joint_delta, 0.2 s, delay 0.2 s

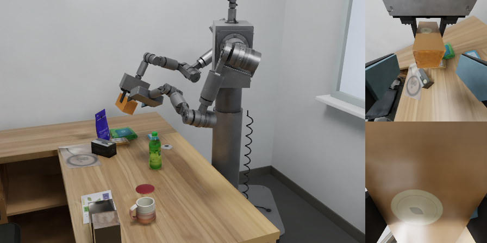R joints 146 -111 57 54 11 -82 -77, 573 -120 278, 42 22 -88, -78 -41 -48, 57. L joints -109 -94 159 -90 16 43 -4, 502 -21 314, 62 -65 -44, -77 -41 -48, 81. Torso joints 121. Base. Camera 188 1908 908, 3 -94 -34, -100 -3 0

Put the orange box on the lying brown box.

R500500500500500500500494 L500500500500500500500501 B493514523
